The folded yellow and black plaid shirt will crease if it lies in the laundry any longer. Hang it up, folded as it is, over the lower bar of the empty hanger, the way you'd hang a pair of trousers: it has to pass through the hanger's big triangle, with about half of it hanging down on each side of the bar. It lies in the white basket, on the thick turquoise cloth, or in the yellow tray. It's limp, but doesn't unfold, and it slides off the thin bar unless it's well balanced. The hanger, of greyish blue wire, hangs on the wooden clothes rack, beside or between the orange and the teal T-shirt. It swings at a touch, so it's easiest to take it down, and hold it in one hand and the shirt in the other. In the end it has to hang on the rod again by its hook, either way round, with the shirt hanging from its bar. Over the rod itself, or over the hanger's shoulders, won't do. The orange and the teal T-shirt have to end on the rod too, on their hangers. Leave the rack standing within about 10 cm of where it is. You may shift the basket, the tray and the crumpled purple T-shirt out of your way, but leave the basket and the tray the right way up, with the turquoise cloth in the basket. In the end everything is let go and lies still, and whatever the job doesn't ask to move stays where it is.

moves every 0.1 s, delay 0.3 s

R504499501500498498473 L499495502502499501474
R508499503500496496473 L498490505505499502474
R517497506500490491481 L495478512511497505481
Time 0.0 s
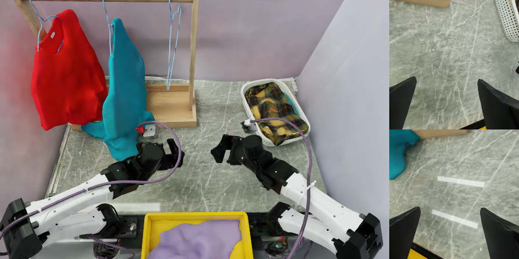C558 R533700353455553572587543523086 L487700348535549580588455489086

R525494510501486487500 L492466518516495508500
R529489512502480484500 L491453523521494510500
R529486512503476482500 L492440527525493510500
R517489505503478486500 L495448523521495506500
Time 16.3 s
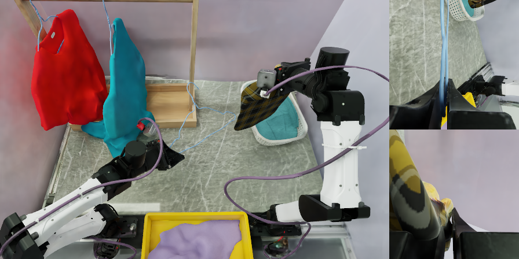C558 R565625386457540581489409540007 L500696344573534559558424472003

R494433490525505501493 L519490531498504473498
R498433490525505502493 L515494528497504475498
R505433491525506502493 L512488520498504477498
R512433491525507502493 L508480509502504481498
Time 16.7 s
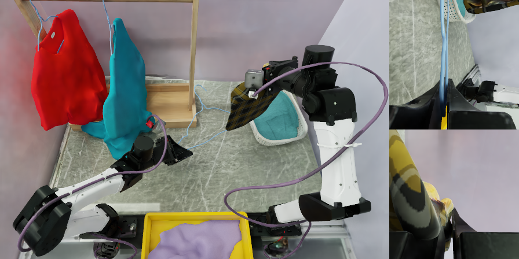C558 R557624385454540579486409539007 L506701353579526555544413478003

R513433491525507503493 L507478506503504483498
R514434490525507503493 L507477505504504485498
R513434490525506503493 L506482507503504486498
R514434490525506503493 L505487508502503489498
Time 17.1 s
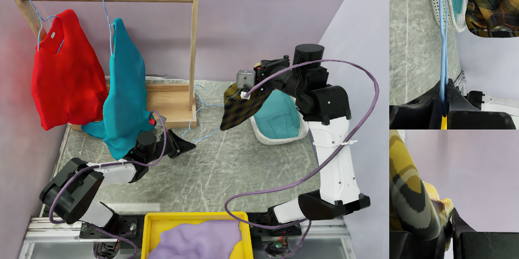C558 R553623385453540579485409538007 L508702360582518554530406485003

R514435490524506503493 L505485509503502490498
R515435490524506503493 L504483506504501491498
R515436490524506503493 L504483506504501492498
R517436490524506503493 L503486507503501492498
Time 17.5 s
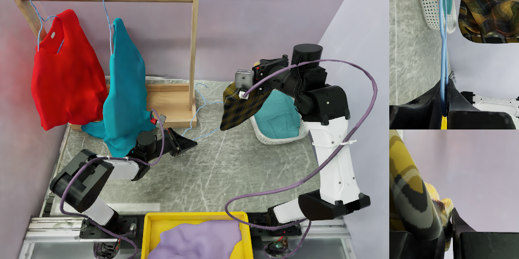C558 R552623385453539579485408537007 L509703362585512552521403487003

R517436489524506503493 L503488508503501493498
R517436489523506503493 L502489506503501494498
R517436489523506503493 L501489503504501496498
R516439490522506503493 L501487501505501496498
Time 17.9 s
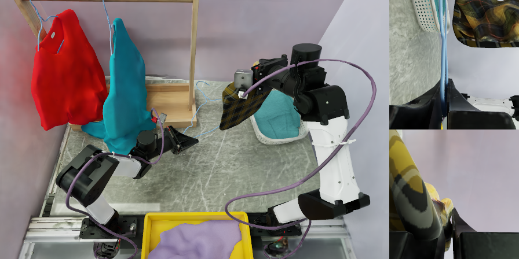C558 R552623385453539579485408537007 L511701364585507552516402488003

R512452492519504503493 L501488501505501497498
R509467494514503502493 L501490500504500498498
R505479497509501501493 L501491500504500498498
R501491501504500500493 L501493501503500499498
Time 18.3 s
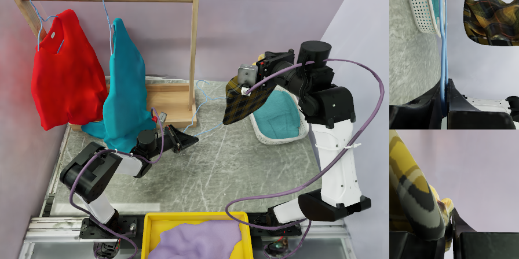C558 R554612384456528585488404526007 L511700365586505551513402487003

R498502505 L500494500
R497506506 L500496500
R497506506
R498506505
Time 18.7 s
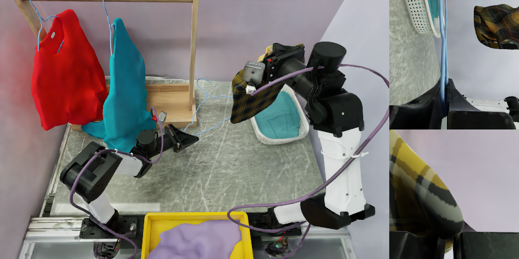C558 R556605381456519588490402516007 L511699365586503551512402485003

R498505504
R499503501
hold
R500500498
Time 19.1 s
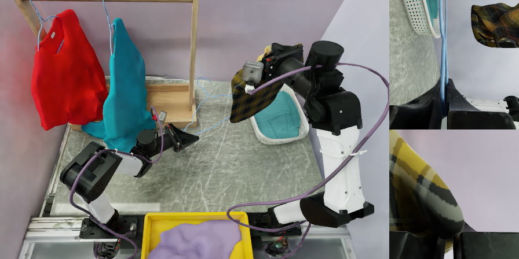C558 R555607383456521588489402518007 L511699365586503551512402485003

R500500498
R501500498
hold
hold
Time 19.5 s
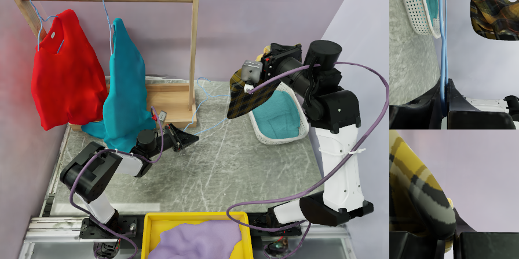C558 R555607383456521588489402518007 L511699365586503551512402485003

hold
L500502500
L500502500
L500502500
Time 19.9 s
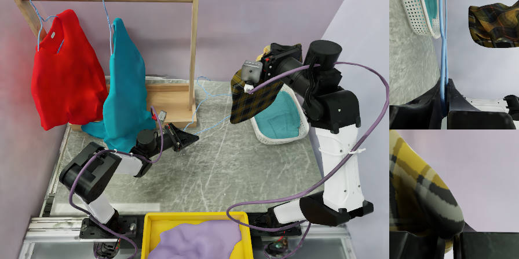C558 R555607383456521588489402518007 L511698365586502551512402484003

L500502500
L507502500497501498498
L513502500494502497498
R500499499 L526500501488504494498
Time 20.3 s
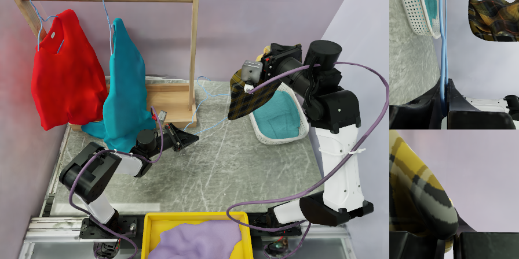C558 R555607383457521587489402518007 L511698365586502551512402484003

R500498499 L538500503483506491498
R500498499 L536491503482505492498
R500498499 L528484503483503493498
R500502500 L514471504487500496498
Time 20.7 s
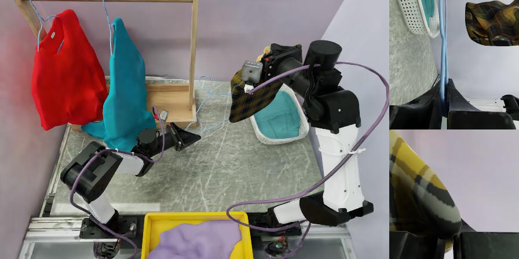C558 R555607383457522587489402519007 L516696365588500548507401487003

R500505500 L506461504490499497498
R500505500 L502461503493499498498
R499514501 L499460502495499499498
R499521503 L498465504494499500498
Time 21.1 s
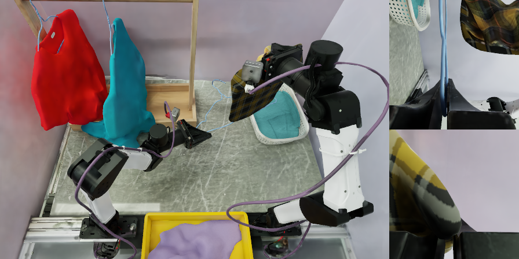C558 R556607383457521588489402518007 L522690365590501544502400498003

R498527504 L498469504493499501498
R498528505 L496460504495499500498
R498526506503500501493 L494457504495499500498
R498523505504500501493 L493462504495499501498
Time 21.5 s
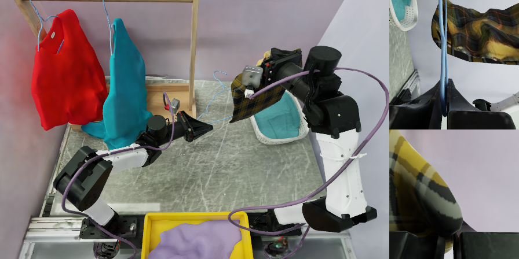C558 R556613381457524587488403520007 L522677365590500544501400498003

R504522495505500502493 L495467504494500501498
R510519486505500502493 L498472503493500501498
R516517476505500502493 L501482503493500502498
R518513470506499502493 L503489503493500501498
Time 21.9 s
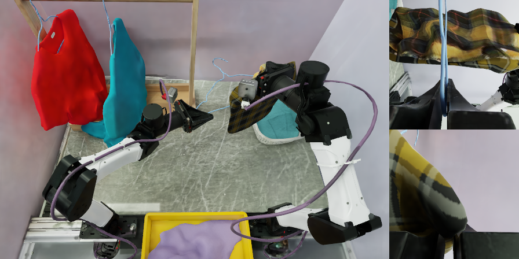C558 R556623381457525587488403522007 L520661366589498545500400496003

R514511471505498502493 L503494502494500501498
R513519474504497502493 L504494502495500500498
R511526477503496501493 L505492503496500500498
R509531481502496501493 L505490503497500499498
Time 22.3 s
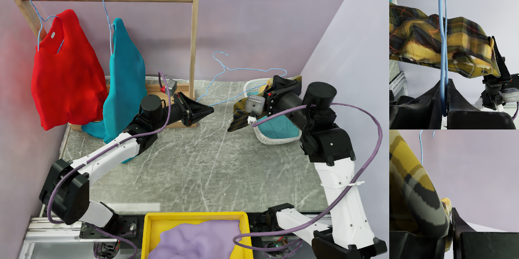C558 R564628371460521589490402518007 L521656367589501545501400499003

R507535483503495501493 L506490503497500499498
R504535484505494502493 L506493503496500499498
R503536487506494502493 L507495504496500500498
R502537490506494503493 L507496505496500500498
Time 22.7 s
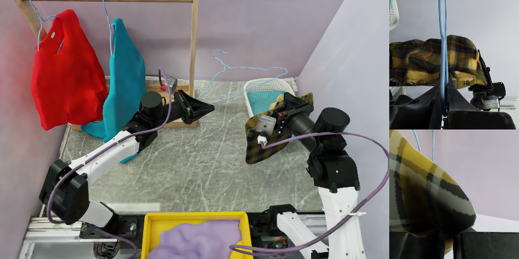C558 R570635361461517590492401515007 L521653367589501545501400498003

R499536493508493503493 L508496505496499500498
R499536495508494503493 L508498505496500500498
R497533499506494503493 L509501505495500500498
R495528502505494503493 L508503505495500500498
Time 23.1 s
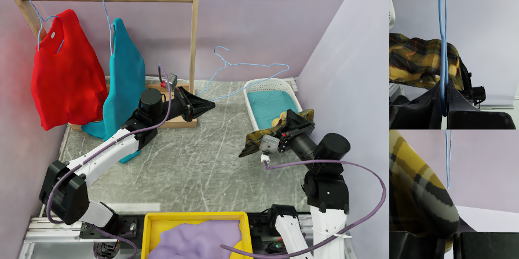C558 R575647355461510592495401509007 L521649367589500545501400498003

R495522504503494503493 L508504506495499501498
R496520505503495502493 L509505506495499501498
R497518505501496502493 L509505506495499501498
R497516505501497502493 L508506506495499500498
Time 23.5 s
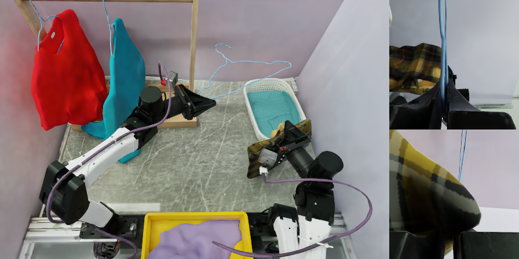C558 R575656353459504591496400503007 L521647367589500545501400498003

R498516505499497502493 L507507507495499500498
R499517505499498502493 L507507507495499500498
R499518506498498502493 L507507507495499500498
R499520506497498502493 L507505506496499500498
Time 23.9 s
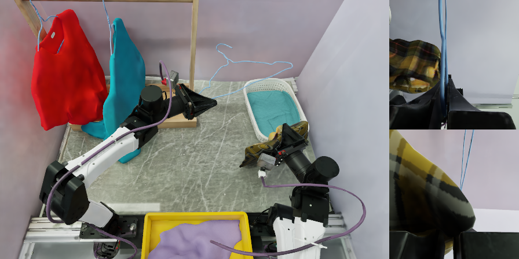C558 R575659353457501590496400499007 L522647366590500545501400498003

R499517506497498503493 L504502504
R499514506497498502493 L501498502
R499512506497499502493 L500496500
R499511505497499502493 L500497500
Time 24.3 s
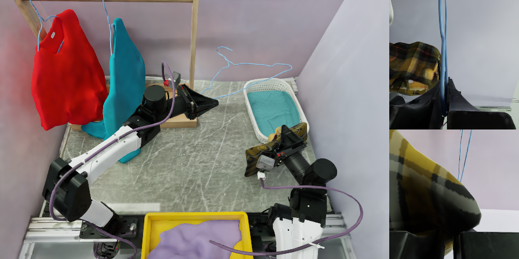C558 R575661353457501590496400499007 L524649368589502545502400502003

R499512505497499502493 L500497500
R500512505497499502493 L500497500
R500511505497499502493 L500498500
R500507504
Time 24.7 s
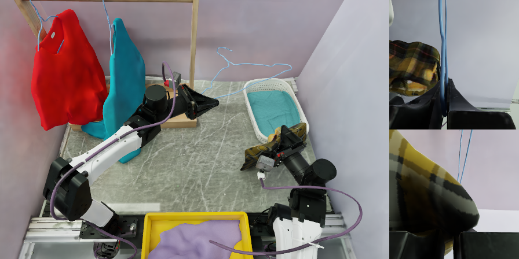C558 R575661353457500590496400499007 L524649368589502545501400502003

R499503503
R499502502
hold
hold
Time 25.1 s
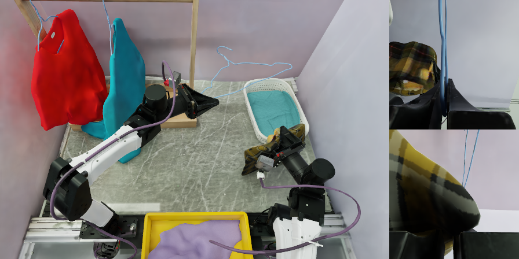C558 R575664354457501590498400500007 L524648368589502545501400502003

hold
hold
L502492503499501499498
L504484507497501499498
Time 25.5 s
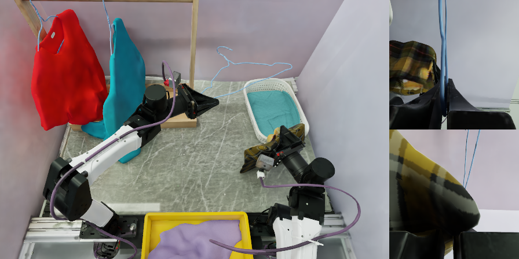C558 R575664355457502590498400501007 L524648368589502545501400502003

L507471512494502497498
L508465516492503497498
L508467515490504497498
L509471514488505498498
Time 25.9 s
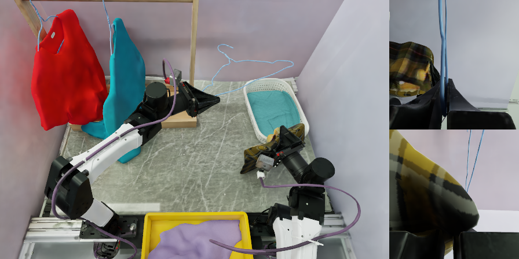C558 R575664355456502590498400501007 L525643370589500545499400502003

L508474516487505498498
L507475517486504499498
L505472515487504499498
L503470512488504500498
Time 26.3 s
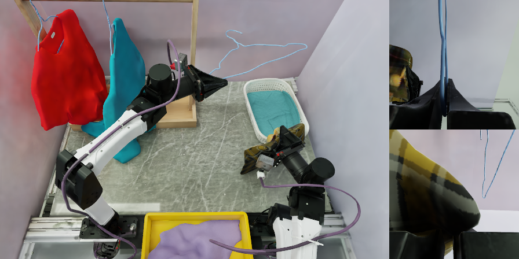C558 R575664355456502590498400501007 L529629375590497542493401508003

L501475508490503501498
R500503500 L499475505492502502498
R500505500 L498476503492502503498
R500505500 L498486503493501504498
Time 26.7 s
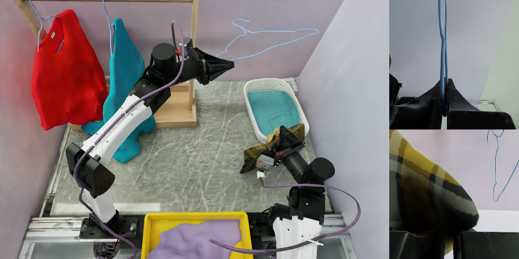C558 R575664355456502590498400501007 L532615379591495540488402514003

R500516499 L496496504493501504498
R500529498 L495508505492501505498
R500529498 L496511506493501505498
R500536499 L496511506494500504498
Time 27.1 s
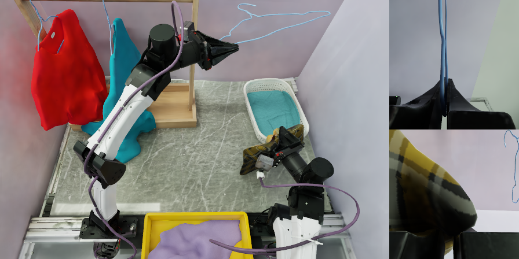C558 R575666355456502590498400501007 L532604379592494539487402514003

R500534500 L495510504496501503498
R500538499 L494508503497501503498
R500541499 L493507503498501502498
R500539499 L492507503498501502498
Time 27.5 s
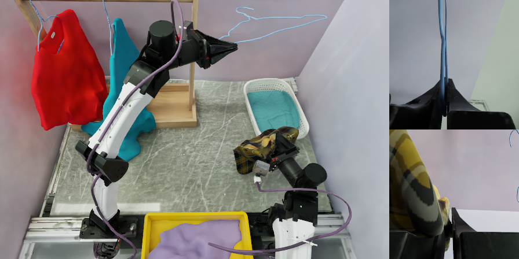C558 R575677355456502590498400502007 L531605380592498540490402518003

R500539499 L492507503
R501542501498500499493 L493507502
R502528501 L494507501
R502520501496500500493 L495506500
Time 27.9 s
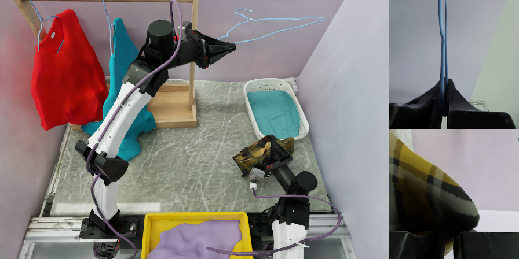C558 R575691355456502590498400501007 L530606380592498540490402519003

R502519501494500501493 L495504499
R502518501493501501493 L495503499
R501518501493501501493 L494502499
R501518501493501501493 L494501498
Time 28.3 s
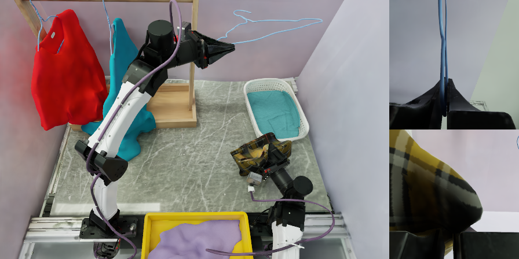C558 R574693354455499589496400497007 L530607381592499539491402520003

R502518501494501501493 L495498497
R502516501494501501493 L496495494
R501511501496501501493 L497493493
L498495495
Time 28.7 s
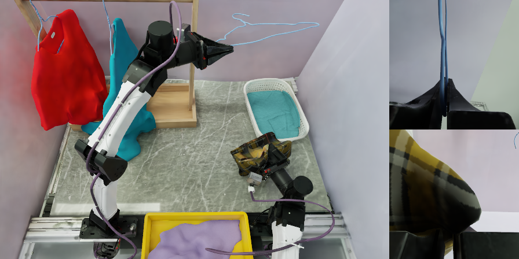C558 R574695355455501589497400499007 L529609382592502539492403522003

R501493500 L500497499
R502490500504501499493 L502501502
R501490500504501499493 L503503503
R501490500504500499493 L502503503
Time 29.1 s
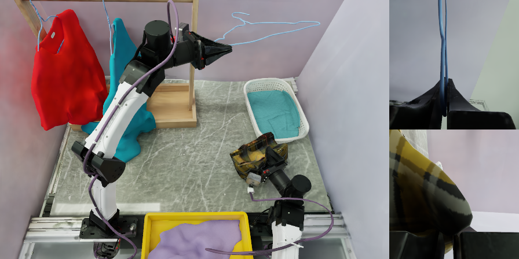C558 R575700355455506589499400506007 L528607380592500539492402521003

R501490500504500499493 L502503503
R501490500504500499493 L502502503
R499491500503500499493 L502502503
R499494500 L502502503
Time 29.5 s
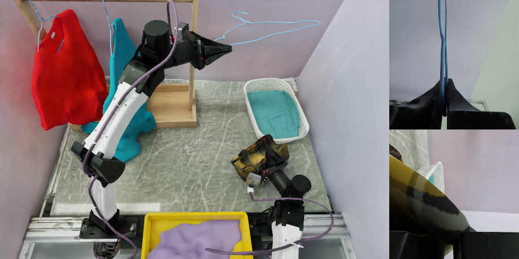C558 R575700355455506589498400506007 L528607380592500539492402521003

R500495499 L502502503
R501496500 L502502503
R501497500 L502502503
R499497499 L502501502
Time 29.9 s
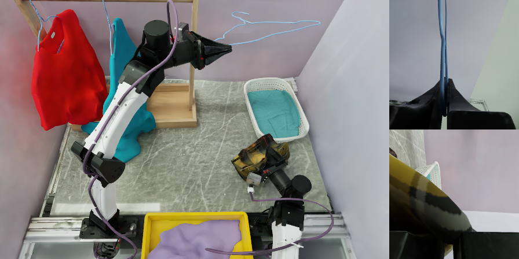C558 R575699355455504589498400504007 L528607380592500539492402521003

R501497500
R501497500 L500497499
L499497498
L499498499
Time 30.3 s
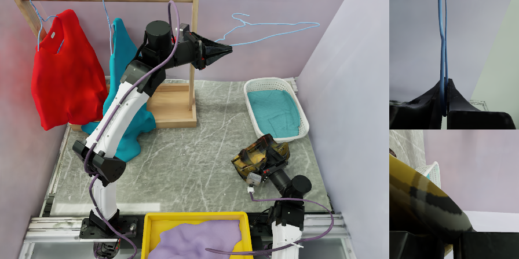C558 R575698355455504589498400503007 L529608381592501539492403521003

hold
hold
hold
hold
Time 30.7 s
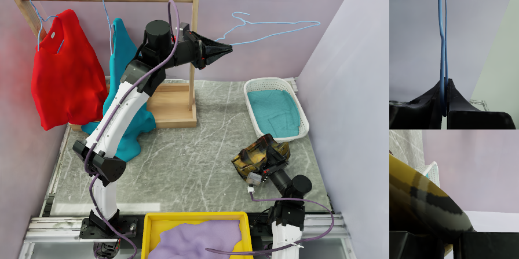C558 R575698355455504589498400503007 L529607381592500539492402520003

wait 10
L498502495501498501498
L497504490502497502498
L492508478506495506498
L487506465511493508498
L484503455515492509498
L482503452518491510498
L484503462517491509498
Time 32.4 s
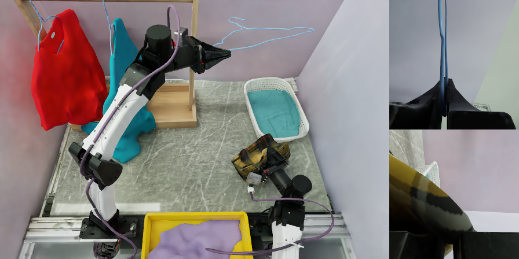C558 R575698355455504589498400503007 L528613378591506542497402520003

L486511468516489510498
L488517472514488512498
L490522476512489512498
L488520473513488512498
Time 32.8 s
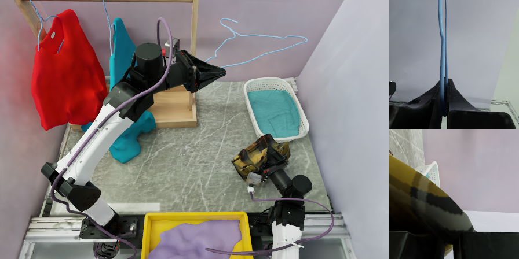C558 R575698355455504589498400503007 L522612361588505548504400503003

L485522472513487513498
L486522474511488513498
L483521475512487514498
L479524478512485516498
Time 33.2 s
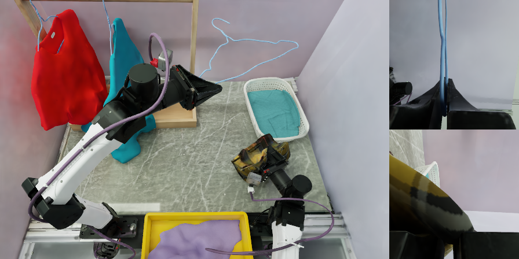C558 R575698355455504589498400503007 L520617350583507555514402490003

L483527486509486515498
L477528490509485518498
L471529496510483520498
L464532500510481523498
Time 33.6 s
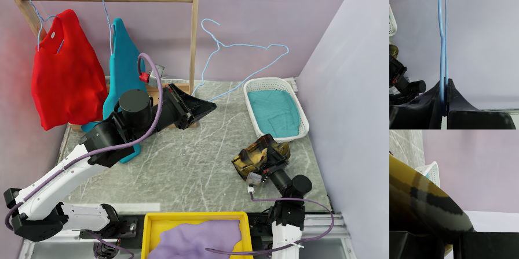C558 R575698355455504589498400503007 L515619337578505562524405478003

L458533501510481525498
L454531506511480526498
L454533508510480528498
L455535507510480529498
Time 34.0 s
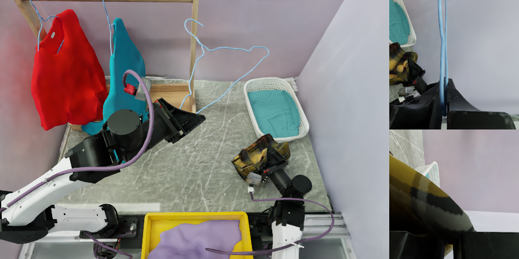C558 R575698355455504589498400503007 L506622333569507572539412471003

L455535506510480530498
L455536506510480530498
L454534507510480530498
L459534515510479530498
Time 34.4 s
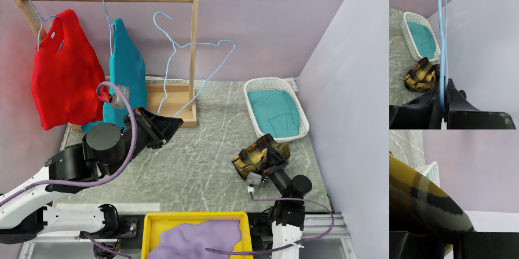C558 R575698355455504589498400503007 L493625333555508583558424469003

L464534522510479530498
L477535533510481530498
L487532541510483529498
L497525536507487523498
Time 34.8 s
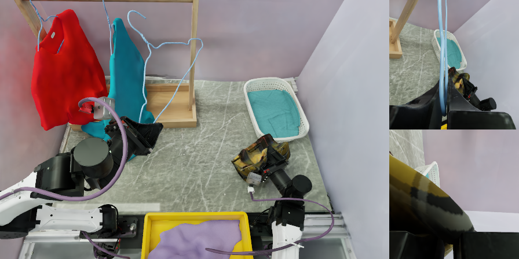C558 R575698355455504589498400503007 L479630334539507592575441472003

L506521536507492520498
L512519537506494518498
L514521539506495518498
L515522542506494519498
